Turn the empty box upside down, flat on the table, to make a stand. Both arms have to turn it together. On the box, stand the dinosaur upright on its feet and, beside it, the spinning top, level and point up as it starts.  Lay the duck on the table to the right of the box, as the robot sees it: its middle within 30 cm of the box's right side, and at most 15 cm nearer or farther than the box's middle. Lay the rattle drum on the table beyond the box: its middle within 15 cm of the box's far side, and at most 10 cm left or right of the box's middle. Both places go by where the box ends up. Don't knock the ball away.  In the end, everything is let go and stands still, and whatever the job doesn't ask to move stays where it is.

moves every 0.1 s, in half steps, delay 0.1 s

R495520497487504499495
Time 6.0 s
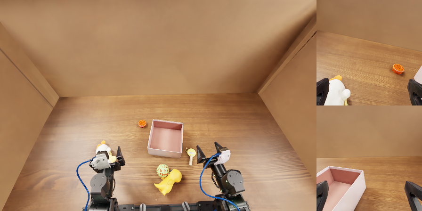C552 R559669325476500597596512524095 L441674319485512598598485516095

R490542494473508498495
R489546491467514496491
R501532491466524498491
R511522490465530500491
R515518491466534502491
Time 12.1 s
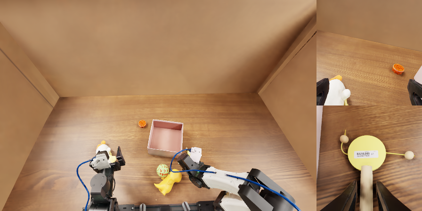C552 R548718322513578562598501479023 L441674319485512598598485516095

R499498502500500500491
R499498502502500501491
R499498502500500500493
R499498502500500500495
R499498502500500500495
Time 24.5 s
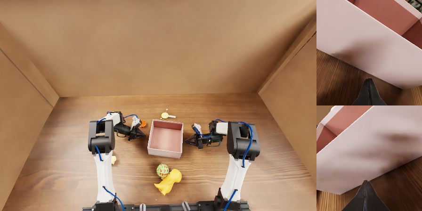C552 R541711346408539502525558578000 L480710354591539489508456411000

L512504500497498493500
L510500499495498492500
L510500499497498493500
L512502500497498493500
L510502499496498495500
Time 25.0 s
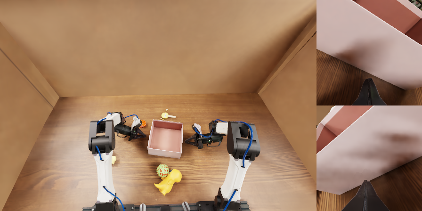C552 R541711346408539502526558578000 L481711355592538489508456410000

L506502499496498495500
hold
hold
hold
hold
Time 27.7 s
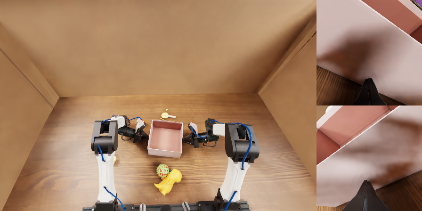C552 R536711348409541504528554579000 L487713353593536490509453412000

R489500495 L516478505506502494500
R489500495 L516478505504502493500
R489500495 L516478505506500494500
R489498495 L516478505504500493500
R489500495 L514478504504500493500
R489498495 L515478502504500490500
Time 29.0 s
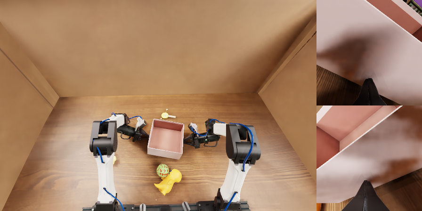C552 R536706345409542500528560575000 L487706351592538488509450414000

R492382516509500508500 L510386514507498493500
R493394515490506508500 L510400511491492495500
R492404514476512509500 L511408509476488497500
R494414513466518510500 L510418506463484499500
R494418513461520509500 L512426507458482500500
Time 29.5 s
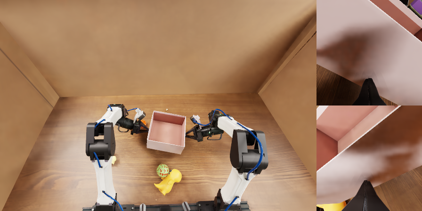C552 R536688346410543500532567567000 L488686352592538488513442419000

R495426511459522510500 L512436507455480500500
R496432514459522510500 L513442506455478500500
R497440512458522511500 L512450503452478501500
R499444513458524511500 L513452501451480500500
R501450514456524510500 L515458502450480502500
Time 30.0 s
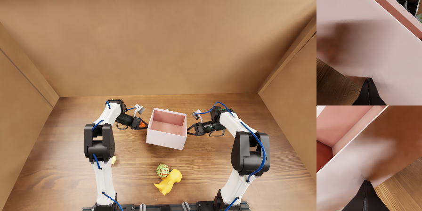C552 R536681346410543499538582543000 L488679353592538488523424440000

R501454514455524512500 L515464502452480501500
R502458515456524510500 L515472502451480503500
R502466515455524512500 L515472502451480503500
R502472515455524512500 L515476502451478503500
R502478515453524511500 L513478501451478503500
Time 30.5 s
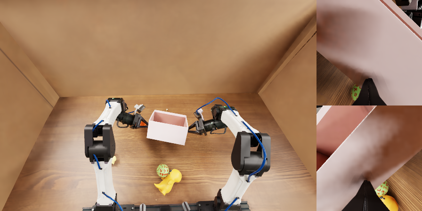C552 R537677346410543498542590510000 L489677353592538487533410470000

R502482515450524512500 L514480499449478503500
R501486517449524513500 L513484498449480503500
R503492518448522512500 L514488499450478502500
R501494517448522512500 L512488503451478503500
R501494517448524512500 L512488500450478502500
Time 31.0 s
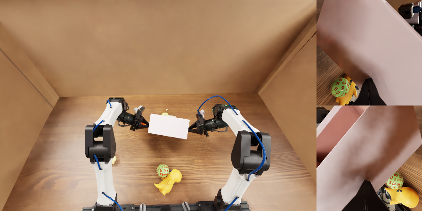C552 R538676346409542497542588477000 L490676352591539486540408504000

R501494517448524512500 L513490498447478502500
R501492517448524512500 L513490498447478502500
R503494518448524512500 L513492498447478502500
R503494518448524512500 L513494498447478502500
R502492520448524512500 L513494498447478502500
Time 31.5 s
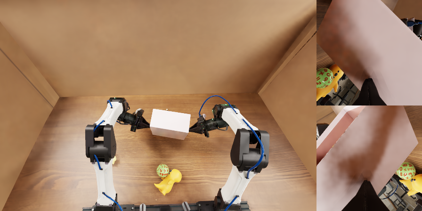C552 R539677346409541496537576446000 L491677352591539486541417538000

R502494520446524511500 L513496498447478502500
R500494519447524510500 L514498497447478502500
R502494520447524510500 L514498497446480504500
R500494519447526510500 L514496497446480504500
R500496519447526510500 L515496498447480502500
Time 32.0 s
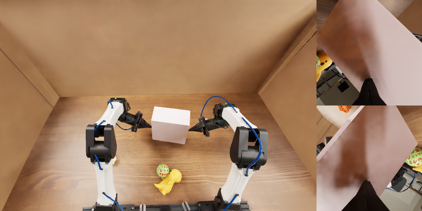C552 R540677347409541494528551419000 L491677352591540485538438569000

R501496517446524511500 L515498498446478504500
R501498517444524510500 L515498498444478503500
R500498519446524511500 L515500498444480503500
R498496518447524510500 L515500498444480503500
R498496518447526510500 L514502499444480503500
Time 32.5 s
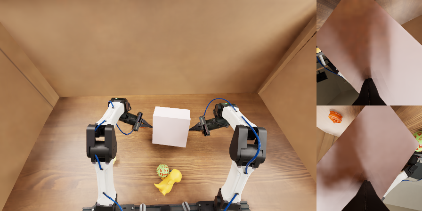C552 R541678347408540493518526405000 L492677351590540484532462587000

R498496518445526509500 L514504499441480504500
R497496517444526510500 L514504499441480504500
R497498517444526510500 L514508504441478504500
R497500517443524509500 L515512507443478505500
R497500517443526509500 L515516507441480504500
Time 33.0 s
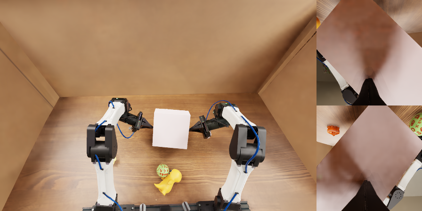C552 R542679348408539493504491400000 L493677350590540483520496598000

R497504517444526510500 L513520506440480505500
R498508515444526510500 L515528507440480505500
R496514514443526509500 L513532506439480504500
R496520514443526509500 L513538506439480504500
R494524513443526509500 L513542506437480506500
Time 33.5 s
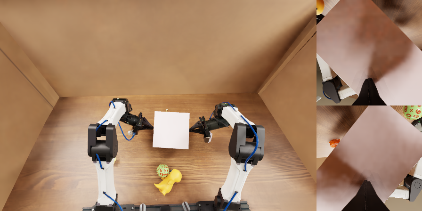C552 R542681349408538493492462408000 L493679350590539481508527596000

R494532510440526510500 L513548506437480506500
R494538506438528509500 L511552505437480506500
R494544506438528509500 L511560505439480507500
R493544503435526509500 L512566503439480507500
R493554503449520511500 L512578500450486505500
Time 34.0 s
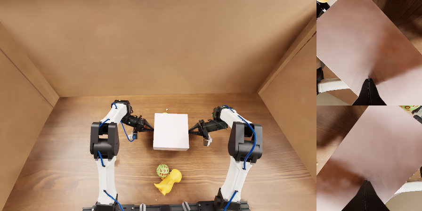C552 R542689350408538493479437425000 L493686351590539480494555583000

R493560503467516512500 L511582497464492501500
R493556503478512512500 L512580496475496499500
R494538501483508513500 L511564493480498497500
R493528503487508513500 L511556493485498498500
R493526503490508513500 L511552493488498497500
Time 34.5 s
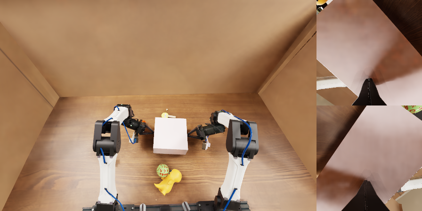C552 R542698350408538493476429433000 L493695352590539479491563577000

R493524503490508513500 L511550493486498496500
R493522500490506513500 L511550490484498495500
R493522500490506513500 L510548492486500496500
R493520500490506513500 L511544493486500496500
R493510500493506512500 L511532493489500495500
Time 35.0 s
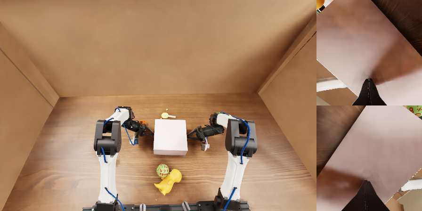C552 R543703350408538493476429434000 L493700352590539479491564576000

R493500500493506512500 L510522495490500496500
R493496500493506512500 L510518495491498495500
R493496500493506512500 L510518495491500495500
R493496500493506512500 L510518495491500495500
R493496500493506512500 L510518495491498495500
R492496502493506512500 L510518495491498495500
R492496502493506512500 L510518495491500495500
R493496500493506512500 L510518495491500495500
R492496502493506512500 L510518495491498495500
R492496502493506512500 L510518495491498495500
R493496500493506512500 L510518495491500495500
R493496500493506512500 L510518495491500495500
R492496502493506512500 L510518495491498495500
R492496502493506512500 L510518495491498495500
R494502501493506512500 L510522495491500495500
R494506501493506512500 L508526495491500495500
R502506501493506512500 L499524497491498495500
R512506500493506512500 L492520498491498495500
R523506500493506512500 L479516499491498495500
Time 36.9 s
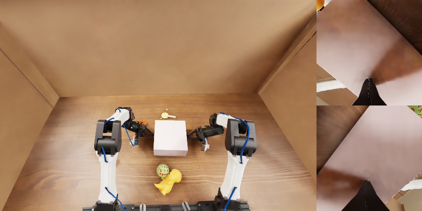C552 R542703349407537493476428435000 L493701351590538478491565576000

R536508506498506511500 L465512507493498496500
R558492501506508501500 L450508516502500501500
R576480491512510491500 L436508524510502506500
R574478487510510487500 L433516525513502510500
R570468466513510475500 L438528525516508519540
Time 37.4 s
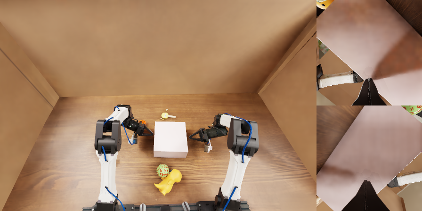C552 R548701348406534495477426437000 L491696351590537475494566575000

R566468449514510469500 L447536521516512527540
R561476451510512469500 L453538518514512527540
R570486451508516465500 L455538517514514530540
R576496446505518461500 L455538519518514535531
R566502454501516468500 L459538517514512530511
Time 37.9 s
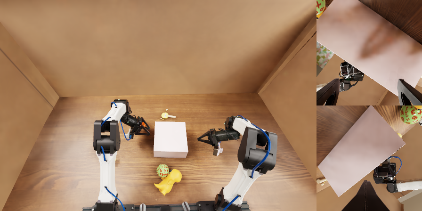C552 R558693339414550508459441430000 L487695355582552474494552585080

R571504454503516464500 L461536518516514531500
R576508448505518461500 L459530524524516534500
R566510458501516468500 L461530521518512528500
R571506457505518465500 L460530522522512530500
R575510450506520464500 L459524529527514533500
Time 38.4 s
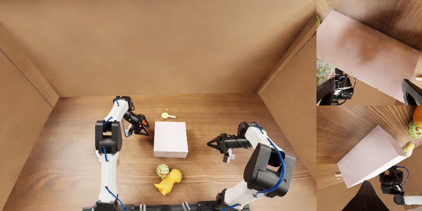C552 R567690332425563520445455430000 L486696356572564473496542591081

R565510456504518470500 L460518527523512528500
R569506456508516468500 L459512529526514530500
R576510448510516464500 L457510532529516532500
R566510454508512468500 L458510530527512528500
R567506452509510466500 L457506532527514528500
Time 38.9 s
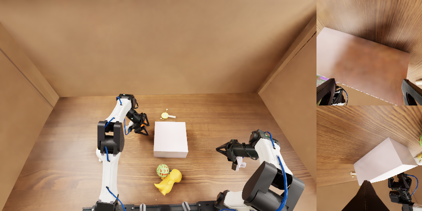C552 R578688324440572534430472435000 L485699359559576475502530595081

R574506445510512464500 L456502534529516532500
R569508446508512468500 L456498534529514530500
R568504443509510466500 L457500535529518532500
R569504437508510468500 L454496540530520535500
R555506445504506474500 L455496538526516530500
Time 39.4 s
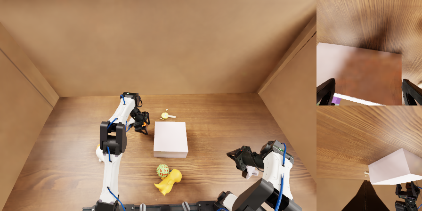C552 R589686316458577547420493440000 L485699361546586479511518598081

R532510463499500483500 L453502539527518533500
R516516477494498491500 L449508537524520538500
R512516481493500496500 L449508541525524544500
R512516481493502496500 L449512541523526547500
R512516481492502498500 L447524540521526550500
